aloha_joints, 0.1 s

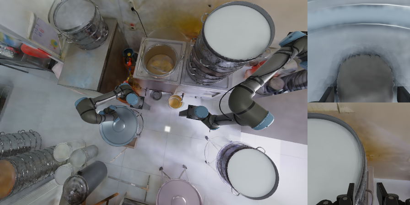R joints -123 -100 -66 -67 117 -30, 564 -733 649, 72 8 -69, 9 -100 -1, 35. L joints 46 -147 -125 4 91 95, -232 746 -165, 0 0 -100, 66 -75 0, 88. Camera -118 -3 1308, 12 12 -99, 19 -98 -10
[0.809, -2.573, -2.190, 0.066, 1.595, 1.661, 1.00, -2.153, -1.753, -1.144, -1.172, 2.042, -0.516, 0.40]

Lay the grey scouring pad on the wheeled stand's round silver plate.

[0.809, -2.428, -2.240, -0.028, 1.595, 1.661, 1.00, -2.153, -1.753, -1.144, -1.172, 2.042, -0.516, 0.39]
